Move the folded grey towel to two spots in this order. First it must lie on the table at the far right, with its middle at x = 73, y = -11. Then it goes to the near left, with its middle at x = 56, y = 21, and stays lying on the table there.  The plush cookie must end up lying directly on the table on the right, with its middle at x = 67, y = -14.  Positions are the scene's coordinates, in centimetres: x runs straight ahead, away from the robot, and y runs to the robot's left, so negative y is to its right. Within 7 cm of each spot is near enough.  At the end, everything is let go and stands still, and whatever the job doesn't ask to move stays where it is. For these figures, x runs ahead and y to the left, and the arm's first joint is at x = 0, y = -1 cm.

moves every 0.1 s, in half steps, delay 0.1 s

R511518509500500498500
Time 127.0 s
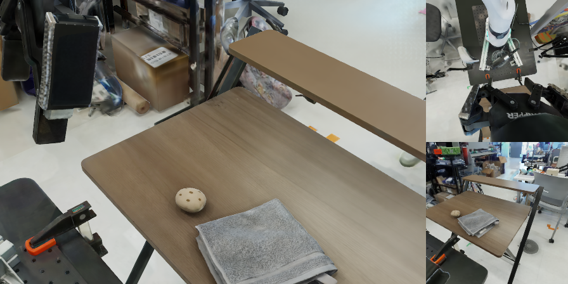C539 R467557328471595488446495584088e390466271

R520536520502500496500
R533558531503500492500
R540572540503498492500
R542580544503498490500
R544582547503498490500
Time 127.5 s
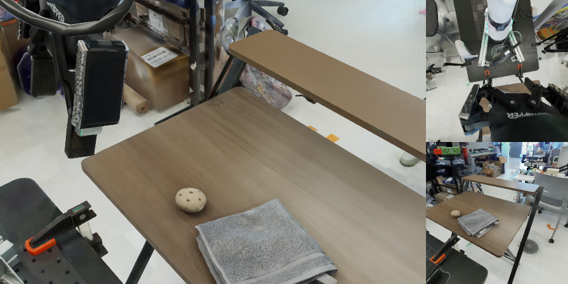C539 R472564332475596489445495584088e394465274

R544582547503498490500
R543580549505500490500
R532560537503500494500
R532560537503500494500
R536562542505500492500
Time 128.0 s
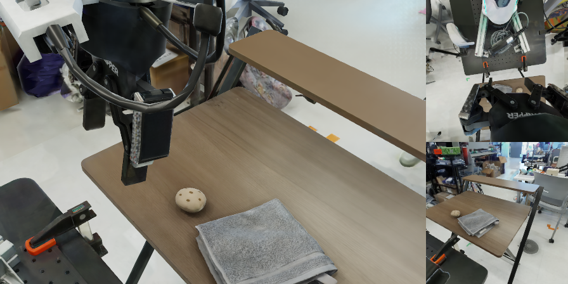C539 R480580340481598491444497583088e405462282

R542570546505500490500
R532558539503502492500
R532562539503502494500
R536566544503502492500
R543570549505502490500
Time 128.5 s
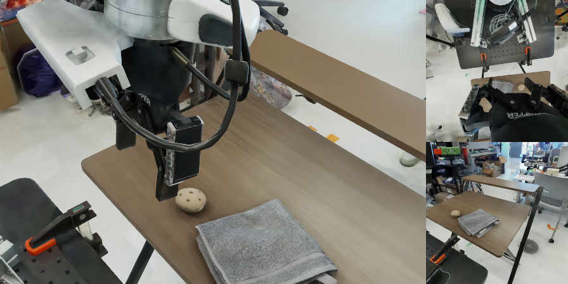C539 R487591346487599494443498582088e415461290

R534556542503502492500
R538560542503502494500
R542562546503502492500
R549570551505502490500
R540558542503502492500
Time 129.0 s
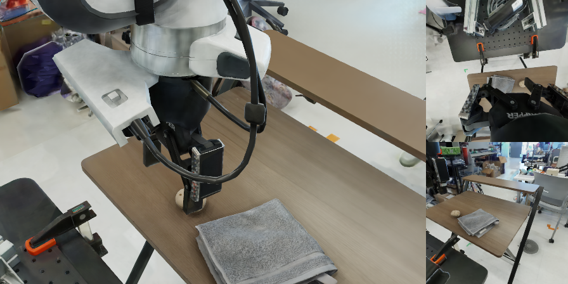C539 R492602352492600496442498581088e424462298

R538560542503502494500
R538556542503502494500
R540552542503502492500
R536548538503502494500
R531542533501502494500
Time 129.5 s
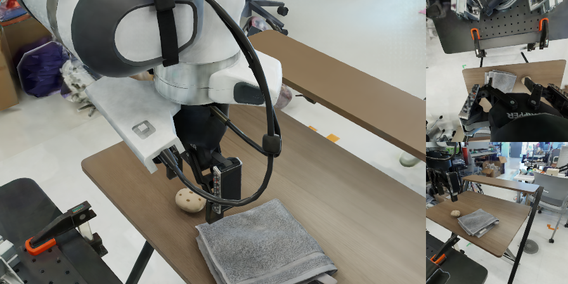C539 R498612358496600498442499581088e434466306

R527534529
R524526524501502494500
R520520522
R518516518
R516516518
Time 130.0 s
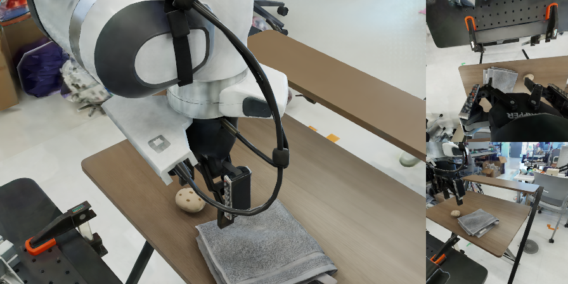C539 R502619361498600499442499581088e440469311

R517516516500500496500
R517516516
R515510514
R511506511
R509502511
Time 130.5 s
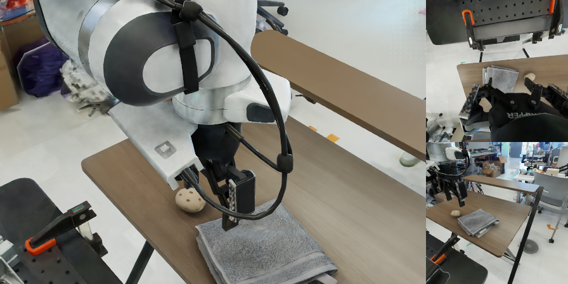C539 R503621363498600499441500581088e442470313

R507500509
R507498509
R507498509
R505500507
R504500504
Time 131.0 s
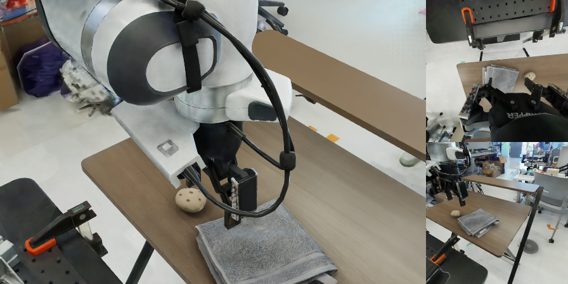C539 R504621363499600499441500581088e443471314

hold
hold
hold
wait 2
R494522495500504498500
R491544491500508498500
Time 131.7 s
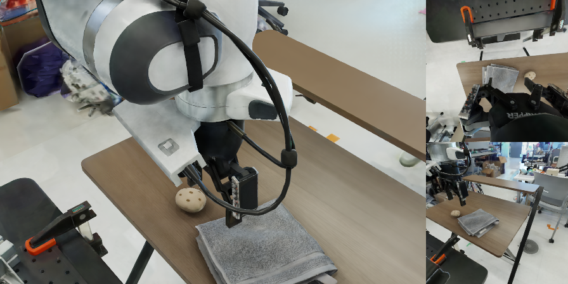C539 R504621364500600499442500581088e443471314

R483570486500514500500
R478590480500516500500
R476596477500518500500
R476600477500518500500
R478598478500520502500
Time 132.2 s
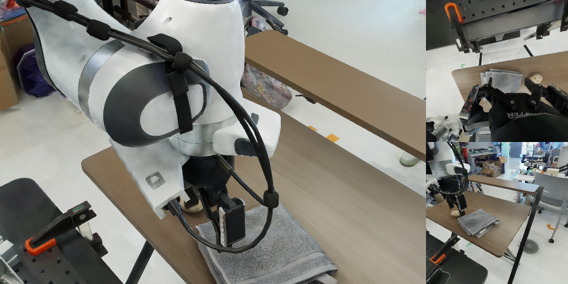C539 R501634362500600500449500586088e449476320

R480592480500520502500
R486592482500516500500
R491592489500510500500
R499582494500506500500
R502572498
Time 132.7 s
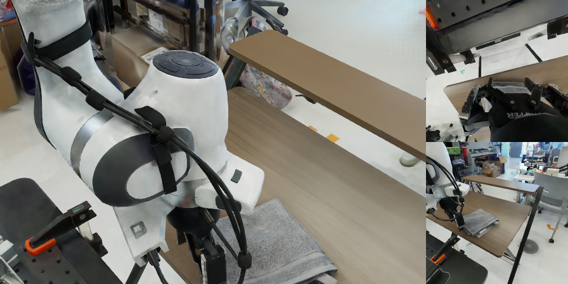C539 R497651359500600500456500590088e458486327

R514554505
R523538510
R537524516
R546514519
R562510522
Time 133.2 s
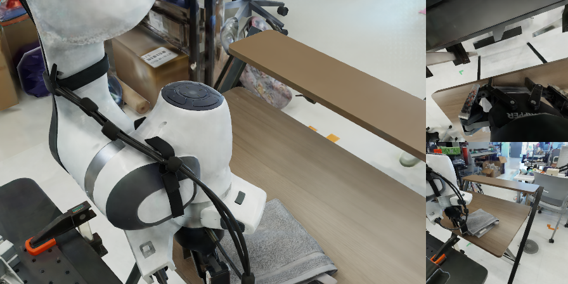C539 R500660361501600500457500590088e463495332

R574508524498500502500
R586506523498494504500
R592506521498486504500
R577506512497484506500
R579508510497482506500
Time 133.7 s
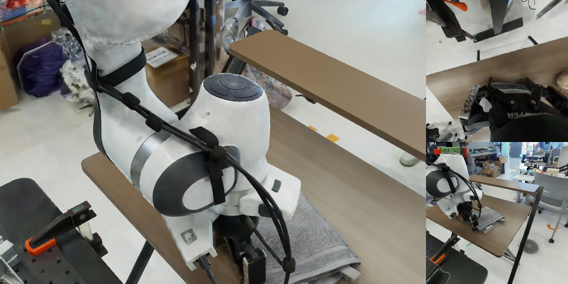C539 R514660367502600501455500590088e467499332

R581508514497480506500
R569506515497482506500
R573506517497480506500
R578506520497478506500
R569506517497480506500
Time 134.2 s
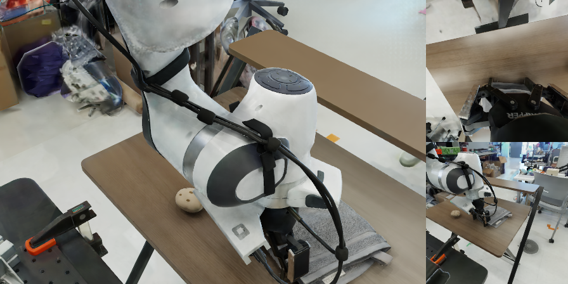C539 R528660370502600500448501585088e471504331

R574506520499480506500
R580506520499480506500
R571506517499482506500
R577506518499480506500
R580508520499478506500
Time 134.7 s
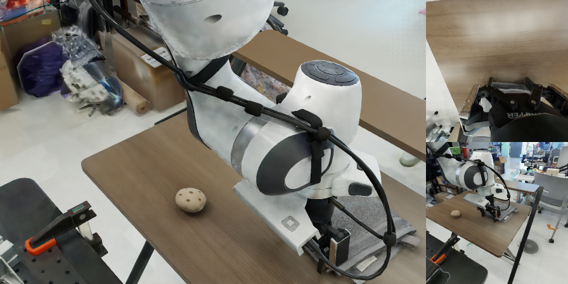C539 R542660375502600500440501580088e476510330

R570508519499480506500
R572508519500480504500
R572508519500480504500
R549502511499484506500
R528496501499488506500
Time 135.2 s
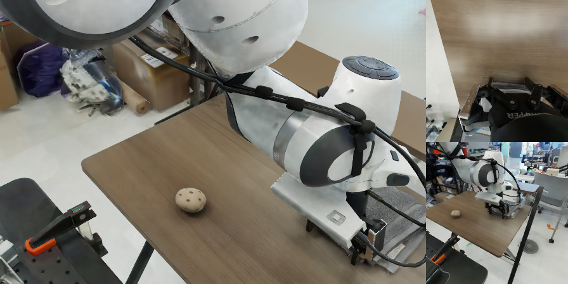C539 R555660378502600500433502574088e479518329

R509480493499492506500
R495464489499492506500
R492428495499490506500
R490394501497486506500
R490364515497476508500
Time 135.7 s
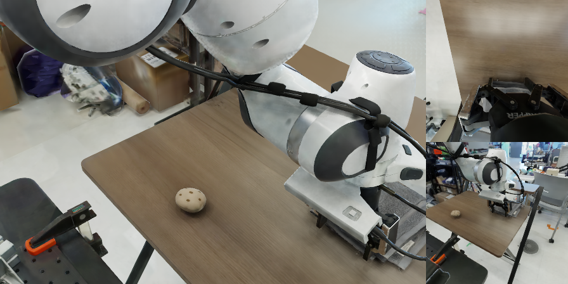C539 R559657380503600501431502572088e480519328

R487346525497466508500
R483362524497466508500
R484384518497470508500
R482428502497478508500
R483464490497484506500
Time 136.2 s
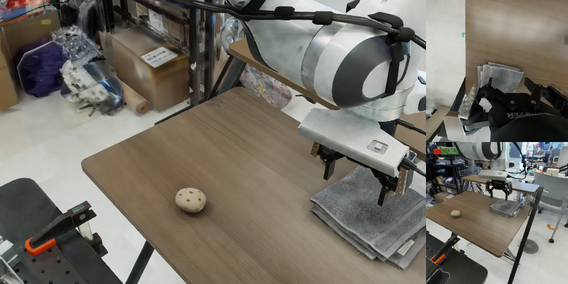C539 R560635387503600501421502562088e476508327

R485486484497490506500
R484494482497492506500
R484494482497492506500
R485492484497492506500
R487490487499494506500
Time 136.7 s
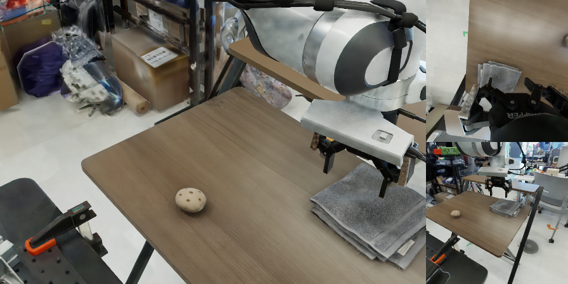C539 R560633387502600500419502559088e475506326

R489490491
R490490495
R492492497
R494494501
R496498502
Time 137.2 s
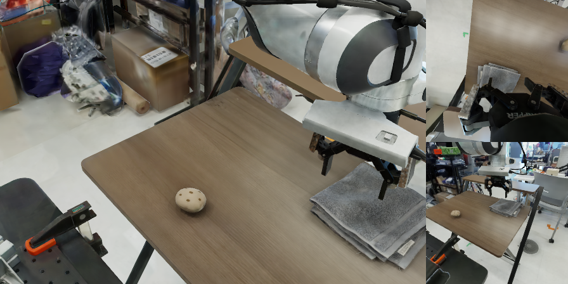C539 R558632385500600500417500556088e475505325

hold
hold
hold
R504502502
R504502502
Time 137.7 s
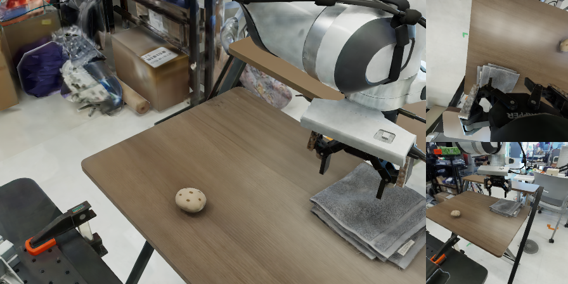C539 R558632385500600500418500557088e475505325

R504502502
R504502500
R504502500
R504502500
R485504507498502500500
R467506511498506500500
R438508518498510500500
R415508522500514498500
R413502521500514496500
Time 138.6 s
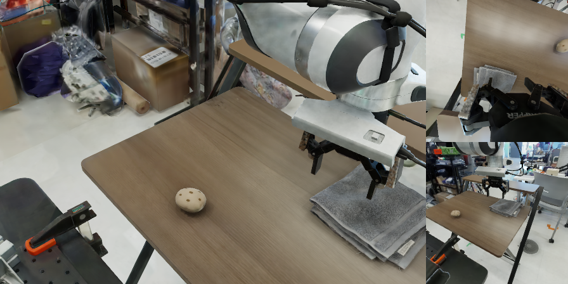C539 R552634388498600500419498558088e473503326

R410500517500516496500
R406498515498516496500
R408498513498518496500
R404498512499518494500
R404498512501518494500
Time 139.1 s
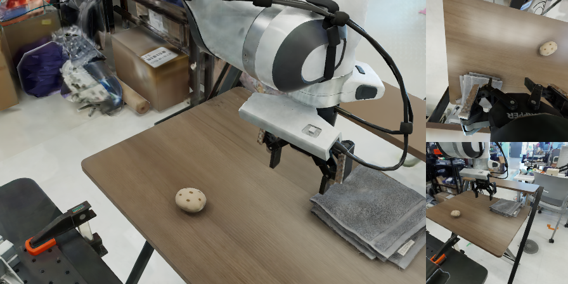C539 R535635392497600499423498563088e468498329

R406498513501518494500
R404498512501518494500
R406498515501518494500
R408498515501518494500
R408502515500520496500
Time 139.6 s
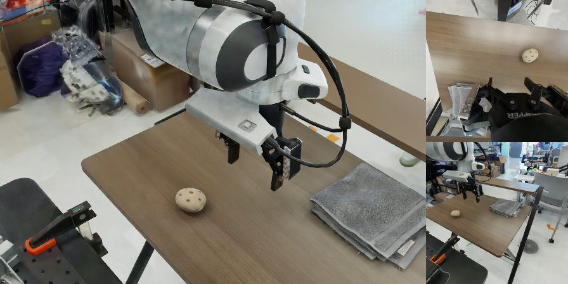C539 R517637396498600499428499569088e461493332

R408504517500520496500
R416506516502520496500
R428516513503516494500
R445522509503512494500
R459526506501508494500
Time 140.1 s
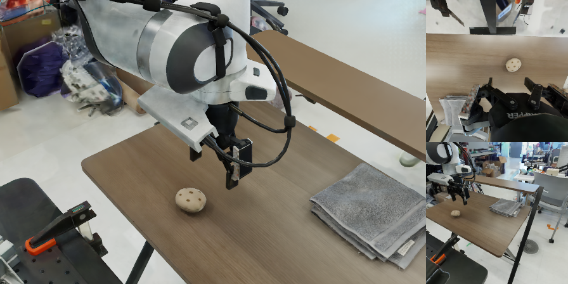C539 R502640399498600499433499574088e455490335

R469526507500508496500
R479522510502506496500
R487524511502506496500
R493526511503506494500
R495528512502504496500
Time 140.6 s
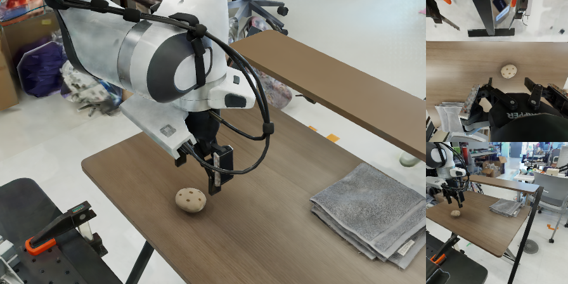C539 R496643399498600499434500575088e454491337

R495528512502504496500
R495528512502504496500
R495528514502504496500
R497524514503504494500
R499518514503504494500
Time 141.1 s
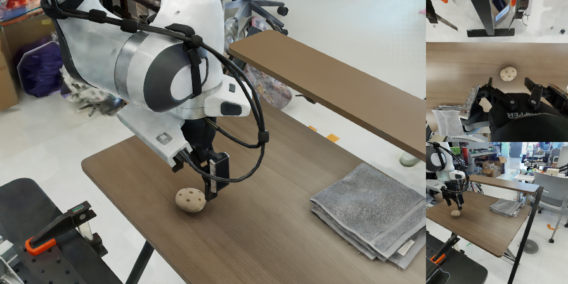C539 R495646399498600499434500575088e454492339

R503514514503504494500
R503510512502504496500
R505510511502506496500
R503508508
R503508506
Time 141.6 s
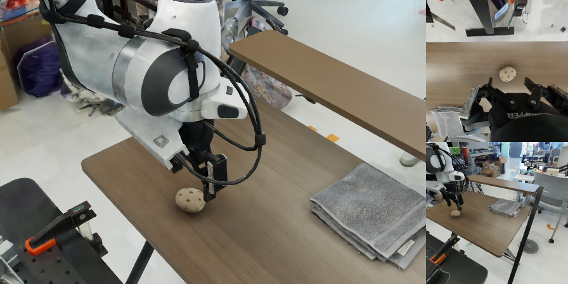C539 R495648400499600500435499576088e454493340

R503504506
R504502504
R504500502
hold
hold
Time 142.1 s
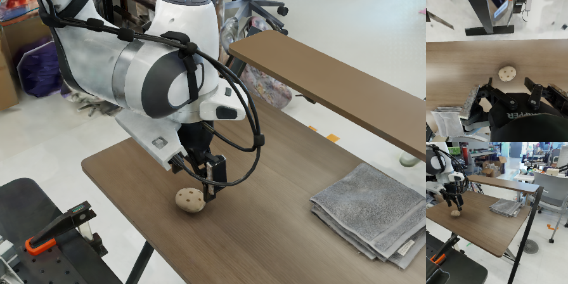C539 R495649401500600500436500577088e454494341

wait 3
R498514500498498500494
R496528502498498500494
R496538504500500500491
R498544504
R500544504500500500494
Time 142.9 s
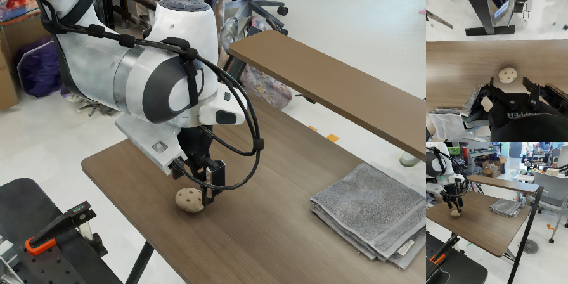C539 R494652400500600499436500576080e455496342

R502542504
R504528504500500500460
R503516506502500498460
R504506504502500498460
R502500504500500498460
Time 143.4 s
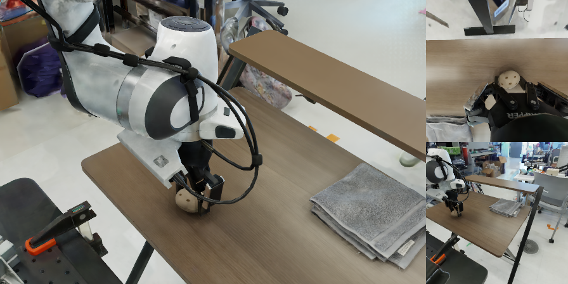C539 R494658401499600499436500576057e456501344

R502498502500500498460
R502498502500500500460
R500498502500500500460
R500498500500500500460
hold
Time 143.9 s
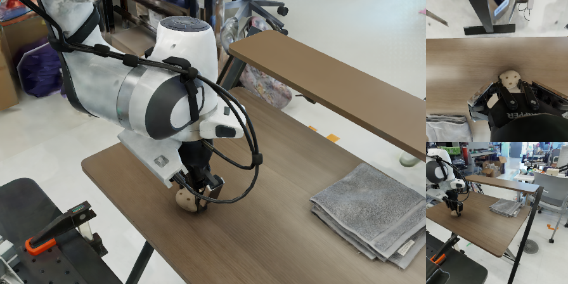C539 R495658401500600499435500576043e456501344

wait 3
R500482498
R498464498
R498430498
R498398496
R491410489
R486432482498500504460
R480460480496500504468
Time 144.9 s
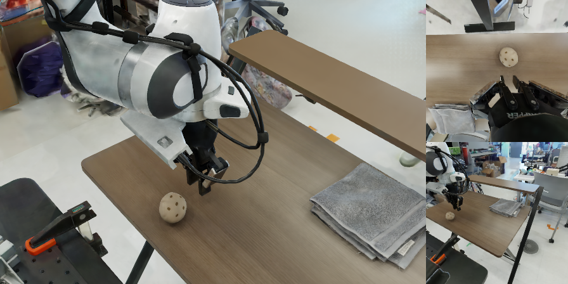C539 R497647404502600501436500576022e454496342

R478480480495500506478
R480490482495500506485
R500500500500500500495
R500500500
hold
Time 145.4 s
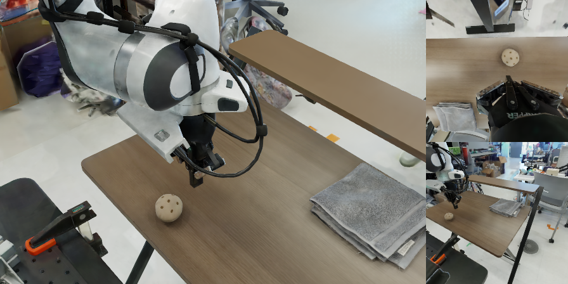C539 R496646402501600500435501576000e453493341

hold
R494500497500486500514
R488500495500472500512
R481500490500458500522
R479500488502452500512
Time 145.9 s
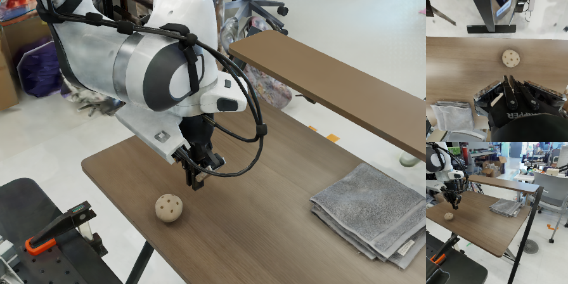C539 R495647402502600499431502572013e453493340

R479498488502448502524
R481496486504448502515
R483494486504448500526
R481494486504446500517
R479494488504446500522
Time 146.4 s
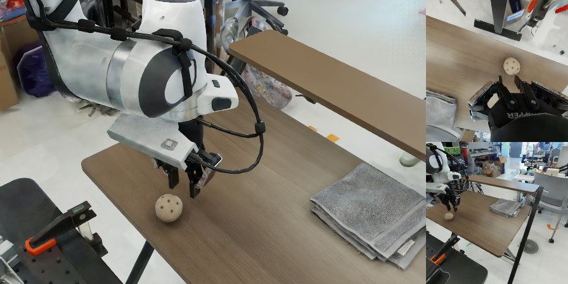C539 R491648399501600498413501549045e454493339

R479494490504446500513
R481492490504450500525
R485492490504454500515
R489492493506460501513
R489492493506462501518
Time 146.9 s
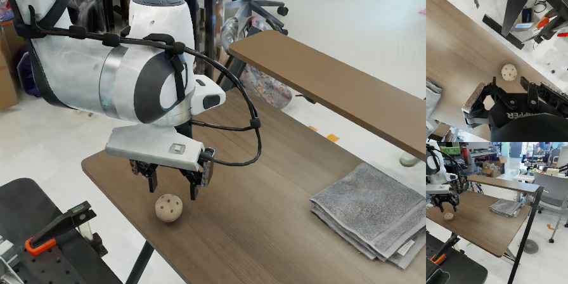C539 R486649397500600498402501522073e455492337

R489492493506462501513
R488492495504464500510
R494492497504474500500
R500490502504482500500
R502490504506488501500
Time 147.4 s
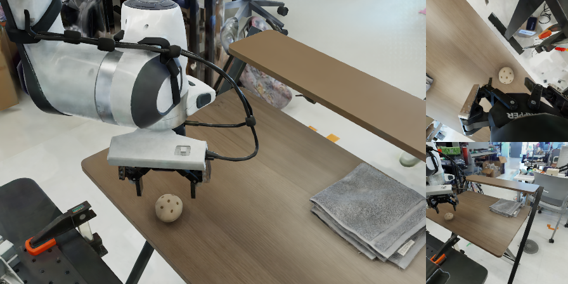C539 R484649395500600498400500504088e456491335

R504490504506492501500
R504490502504494500500
R506492503504494500500
R504492502504496500500
R502494502
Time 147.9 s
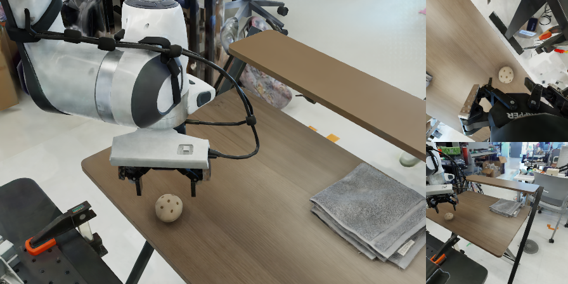C539 R484648395499600499400499501088e457491335

hold
hold
hold
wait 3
R502518500500500500494
R502532500500500500494
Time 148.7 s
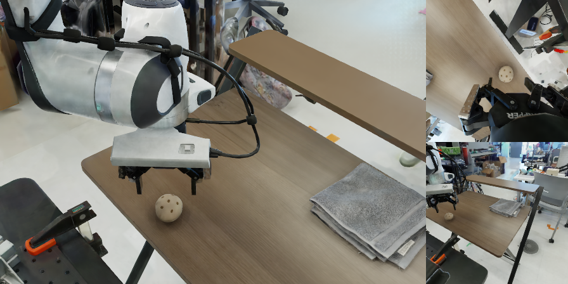C539 R484647395499600500400499500087e457491334

R502546500500500500492
R502556502
R504562502500500498493
R505562507
R507550511498502498460
